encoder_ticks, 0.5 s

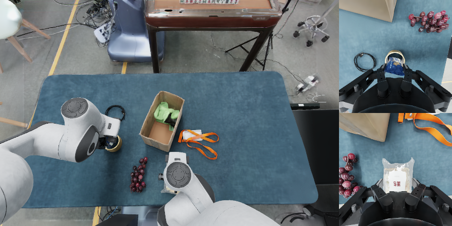R joints 15 3 20 -165 -6 168 -3, 283 -45 48, 1 0 -100, -4 -100 0, 85. L joints 72 3 -70 -148 12 149 41, 443 263 119, 0 6 -100, -100 8 0, 50. Camera 250 -20 880, 39 1 -92, 3 -100 0
2220,2084,2273,173,1984,3957,2018,85,2866,2084,1250,361,2189,3743,2512,50

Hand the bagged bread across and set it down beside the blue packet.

2263,2167,2179,188,1826,4022,2123,85,2725,2173,1377,377,2487,3726,2243,50
